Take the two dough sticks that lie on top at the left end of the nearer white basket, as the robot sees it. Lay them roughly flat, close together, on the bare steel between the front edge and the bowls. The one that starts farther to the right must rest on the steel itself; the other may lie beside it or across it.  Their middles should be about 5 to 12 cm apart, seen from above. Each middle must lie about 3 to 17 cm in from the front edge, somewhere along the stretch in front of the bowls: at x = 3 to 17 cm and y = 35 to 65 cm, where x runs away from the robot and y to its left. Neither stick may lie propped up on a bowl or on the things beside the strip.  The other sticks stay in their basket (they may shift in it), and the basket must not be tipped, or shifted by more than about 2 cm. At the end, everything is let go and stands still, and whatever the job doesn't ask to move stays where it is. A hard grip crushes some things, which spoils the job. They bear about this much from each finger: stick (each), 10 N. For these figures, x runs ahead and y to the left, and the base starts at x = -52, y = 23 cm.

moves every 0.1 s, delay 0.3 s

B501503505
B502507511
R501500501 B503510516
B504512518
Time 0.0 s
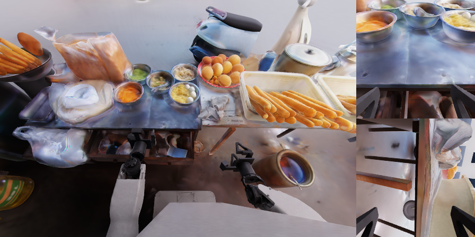C558 R576655300498537593500407537089e652605178 L456650324500534594600500500089e459643164 E500558

B505513519
B505514519
B505514519
B505514519
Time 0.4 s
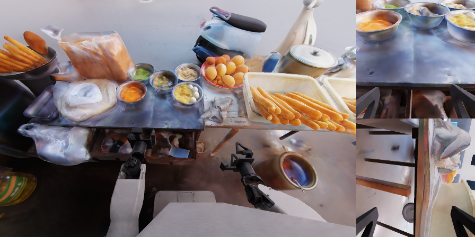C558 R573653298497537593499407537089e651603175 L453648320500534594600500501089e458641160 E500558

B505514519
B505514519
B505514519
B505514519
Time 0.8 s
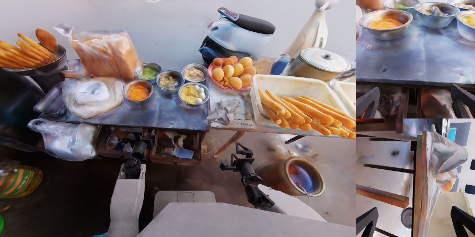C557 R575656299498537593500407537089e651606176 L455650323501534594600500499089e459643163 E500558

B506514519
B506514519
B506514519
B505514519
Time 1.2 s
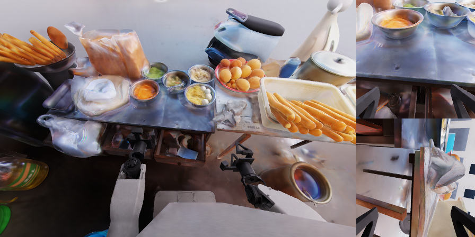C557 R576653303498537593500407537089e652603180 L456648326501534594600500500089e460641167 E500558

B505514519
B505514519
B505514519
B505514519
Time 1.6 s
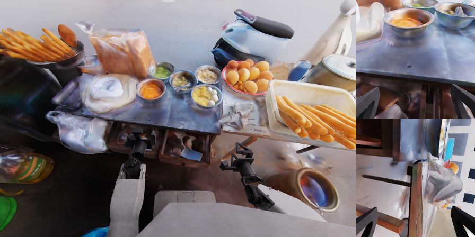C559 R573656302496537593499407537089e652606180 L453650322499534594600500502089e460643163 E500558

B505514519
B506514519
B506514519
B506514519
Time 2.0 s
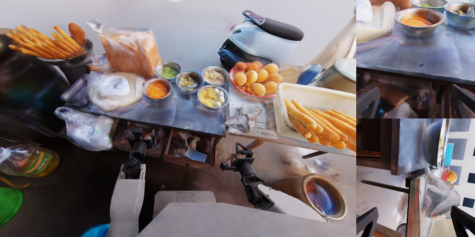C558 R577655302498537593500407537089e654605180 L457650325500534594600500500089e462643166 E500558

B505514518
B505514519
B505514519
B505514519
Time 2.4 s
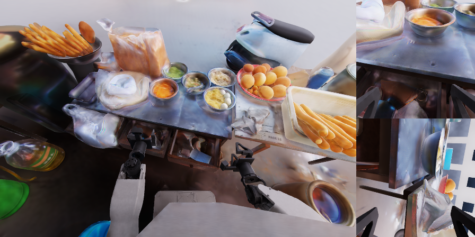C558 R572656301498537593500407537089e649606178 L452651324500534594600500500089e457644164 E500558

B506514519
B506514519
B506514519
B506514519
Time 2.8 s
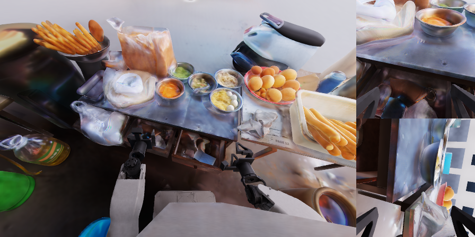C558 R573654303496537593499407537089e652604181 L452648323498534594600500502089e460641164 E500558

B505514519
B505513519
B505513519
B505513519
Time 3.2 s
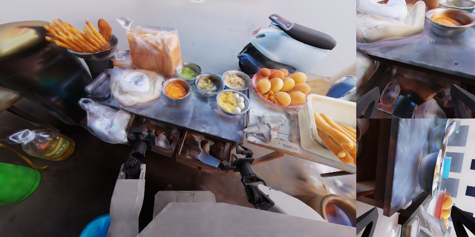C557 R575650305497537593500407537089e652600183 L455644328500534594600500500089e460637169 E500558

B506514519
B506514519
B506514518
B505514519
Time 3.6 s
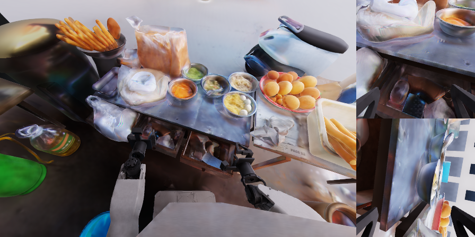C558 R575654302497537593499407537089e653605180 L455649324499534594600500501089e461642164 E500558

B505514519
B505514519
B505514519
B505514519
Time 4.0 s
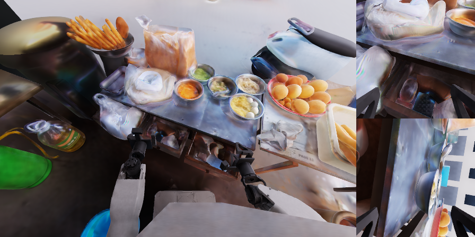C558 R578655301498537593500407537089e654606177 L459650324501534594600500499089e462643165 E500558

B505514519
B505514519
B504514519
B504514519
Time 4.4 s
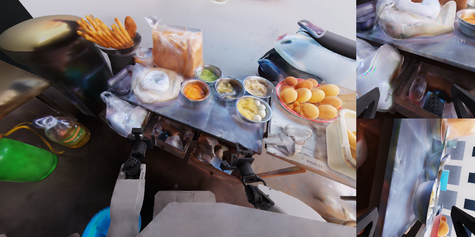C558 R575655301497537593500407537089e652605178 L455650324500534594600500500089e460643164 E500558

B504514519
B503511513
B502508507
hold
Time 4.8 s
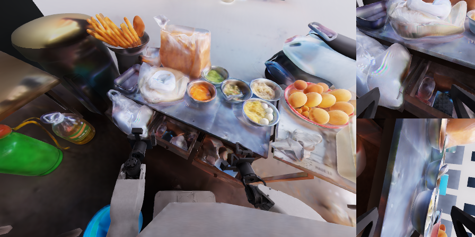C558 R572659304497537593500407537089e649609181 L452653327500534594600500500089e457646167 E500558

hold
hold
hold
hold
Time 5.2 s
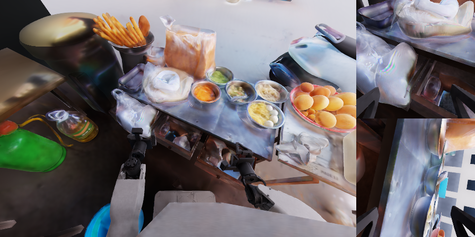C558 R575655298498537593500407537089e651606174 L455650321501534594600500499089e459643162 E500558

R505489498499503503485
R510478495499506505485
R515465491498509508492e493493473
R515462486497510510500e488493465
R519455483496514513500
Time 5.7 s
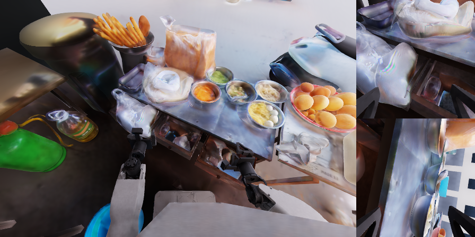C558 R578651298502537593504407537073e651605172 L455650321501534594600500499089e459643162 E500558

R519450480495515514500
R519448481496514514500e474501459
R519451483496514513500e467510460
R523449481496516515500e447527457
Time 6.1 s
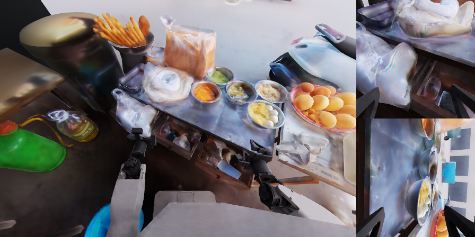C558 R585636295510540591520410538073e648602163 L455650321501534594600500499089e459643162 E500558

R527443482496518515500e425547463
R529440481497518516500e407566478
R536435479496521518500e391585502
R546428476497525520500e385597530
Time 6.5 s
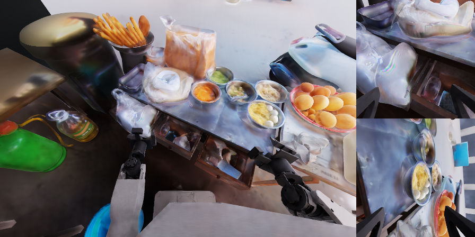C558 R592618290518548586541417538073e636607152 L455650321501534594600500499089e459643162 E500558

R539439477498522518500e394588535
R544437472497524521500e393577550
R552438466496527524500e409574572
R544449469497523521500e418563571
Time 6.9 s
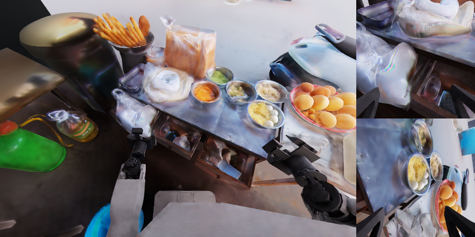C558 R599607288523553582551422536073e620620150 L455650321501534594600500499089e459642162 E500558

R548452467498524523500e443561591 L500498499
R548459466498524523500e451539578
R551461466498524523500e462515558
R549466469499522521500e466496539
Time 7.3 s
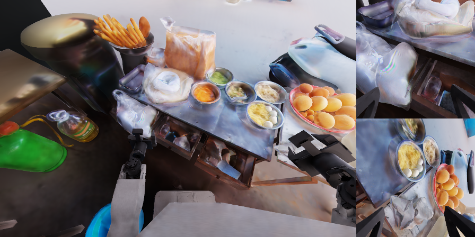C558 R608599287528558577563429531073e607633162 L455652324500534594600500500089e459643164 E500558

R545475475499519518500e470483519 L500497499
R537485483498514513500 L500496500
R529488486497510511500 L501498501
R532488485496510510500
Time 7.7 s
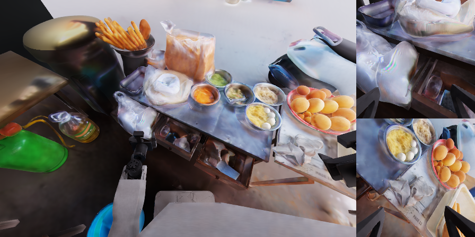C559 R628588274534566567584447511073e596638175 L456654323500534594600500500089e460637163 E500558

R533491485496510510500
R534494484497510509500
R520493491497507507500
R507494497498503505500
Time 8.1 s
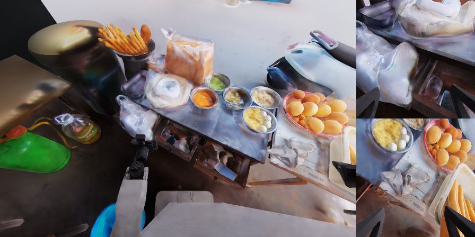C558 R640598272534572561590456502073e589643178 L454666325500534594600500500089e459640165 E500558

R512493494498504506500
R527494487498508507500 L500505500
R536494484497511509500 L500506499
R522494491498507507500
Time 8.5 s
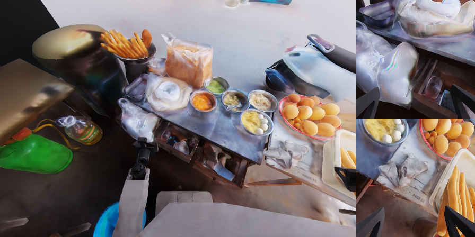C557 R646611271532576557593463497073e587649179 L454679327500534594600500500089e459646168 E500558

R520492492498507508500
R526492489498508508500
R534491485498510509500 L500502500
R523493490498507507500 L500503499
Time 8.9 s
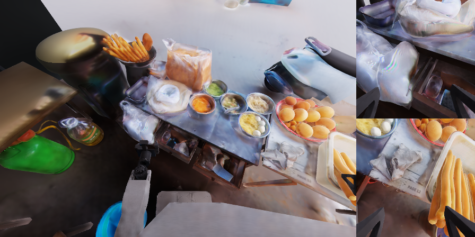C558 R657613262531580551595470488073e586643177 L455682324500534594600500500089e460640166 E500558

R522493491498507507500 L500503499
R526494489498508508500 L500502499
R534494485498510509500 L500502500
R524495489498507507500 L500502500
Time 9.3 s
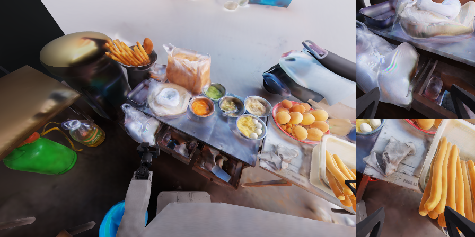C558 R666622256529584546595479478073e583644178 L453692324501534594600500499089e458641169 E500558

R522495490498507507500 L500503500
R526495488498508507500 L500503499
R529495487498508507500 L500503499
R524496489498506506500 L500502499
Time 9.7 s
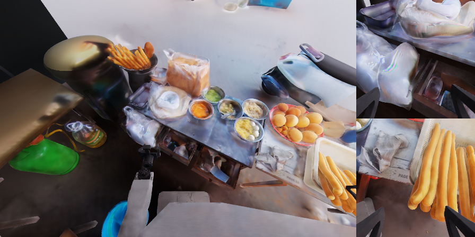C557 R676635254525587542595488470073e586645184 L453703325499534594600500501089e460643173 E500558

R518495493499505504500 L500502500
R516496493500505503500e507487508 L500503500e501489507
R515498494500504503500 L500506499
R512499495499503503500 L500506499
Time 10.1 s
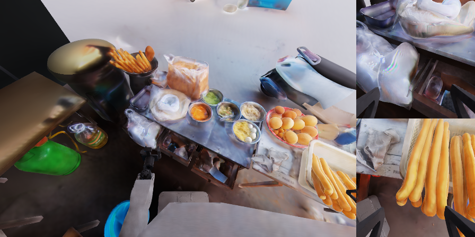C558 R685645246521590538592494462073e587647184 L453713322500534594600500500089e459646173 E500558

R510497496499503502500 L500503499
R508497497500503502500
R508498497500502502500
R508500497499502502500
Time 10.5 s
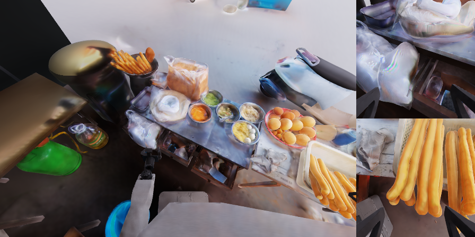C557 R693648242520591536591497458073e593646184 L456716318499534594600500501089e463645172 E500558

R508499496499502502500
R505496498
R503496499
R501498500
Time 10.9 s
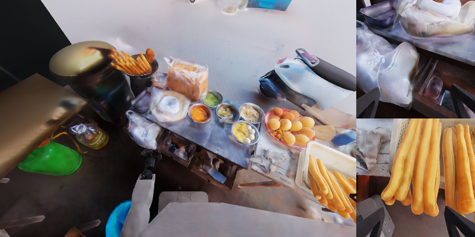C557 R693651246519592535590499455073e592646191 L453719325500534594600500500089e460646179 E500558

hold
hold
hold
hold
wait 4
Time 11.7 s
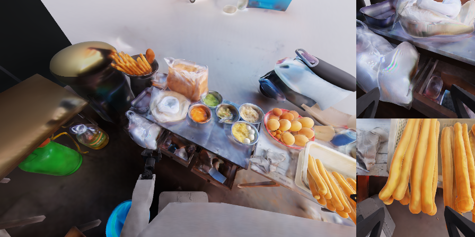C557 R694652246519592535589499455073e591647193 L453720325500534594600500500089e460647180 E500558

hold
R501507495500505500500
R501516490500510500500
R500524488501513501500
R494529491501511503500
R496520495501508502500e480504536
R497514496500505501500e487502533
R498513499499503501500
